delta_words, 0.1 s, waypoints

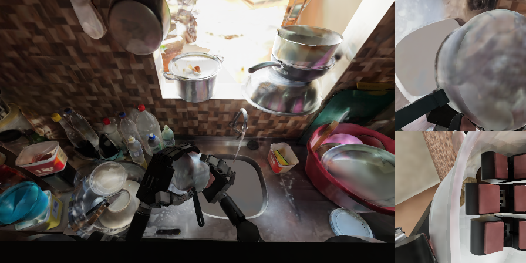R -16 564 364, -1 -62 78, -93 30 23, 0, tips -19 92 163, -17 96 126, -26 100 89, -24 121 67. L -34 603 296, 96 -28 10, 2 -27 -96, 95, tips -43 -88 162, 26 -202 201, 20 -227 176, 14 -242 144. Base. Camera 862, -1 75 66, 100 1 0

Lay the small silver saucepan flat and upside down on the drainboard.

R right 2 up 2 away 2 tipaway 0r501499499 L right 0 tipnear 1 close 7t498501500i500502499m500502499r500502499 B500500500
